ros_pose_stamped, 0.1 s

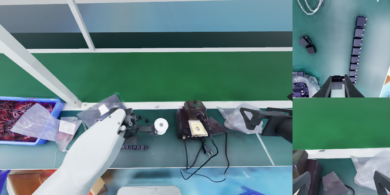R 470 -360 257, 83 -1 -56, -2 -100 -1, 89. L 429 92 83, -1 0 -100, -100 -1 1, 17. Camera 305 23 605, 54 0 -84, -1 -100 0
right_pose: {position: {x: 0.4701, y: -0.3596, z: 0.2567}, orientation: {x: 0.884, y: -0.012, z: 0.467, w: 0.002}}
right_gripper: {position: 0.0887}
left_pose: {position: {x: 0.4288, y: 0.0919, z: 0.0831}, orientation: {x: 0.712, y: -0.703, z: -0.002, w: 0.005}}
left_gripper: {position: 0.0172}

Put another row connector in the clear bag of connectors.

right_pose: {position: {x: 0.4693, y: -0.3575, z: 0.2563}, orientation: {x: 0.884, y: -0.011, z: 0.467, w: 0.006}}
right_gripper: {position: 0.0899}
left_pose: {position: {x: 0.4617, y: 0.1588, z: 0.0950}, orientation: {x: 0.718, y: -0.696, z: -0.002, w: -0.001}}
left_gripper: {position: 0.0000}
